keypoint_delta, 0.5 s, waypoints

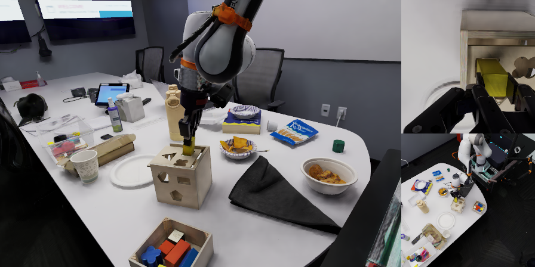R -59 304 617, -19 98 6, -32 -1 -95, 29. Camera 483, -3 42 91, 100 8 0

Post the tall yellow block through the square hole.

R503516499491500473509501527
